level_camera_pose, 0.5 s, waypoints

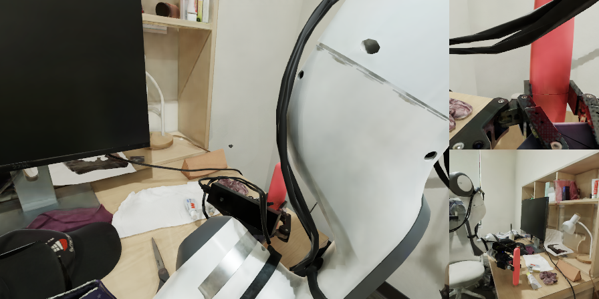R 153 339 441, 58 0 82, 82 -1 -58, 42. Camera 440, 4 43 90, 100 -9 0
R538585360558500582582499442042

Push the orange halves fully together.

R538580358558530575579501439001
